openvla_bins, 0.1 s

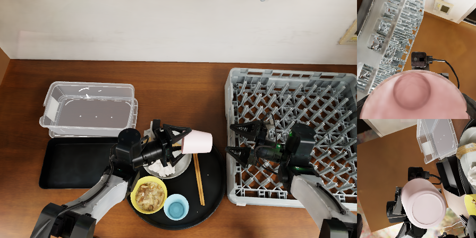R 158 58 764, -92 -28 29, -1 73 69, 94. L 24 63 771, 91 -27 32, 1 -74 -67, 75. Camera 913, 0 -44 -90

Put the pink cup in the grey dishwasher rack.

128 128 128 128 128 128 255 128 128 128 128 128 128 176
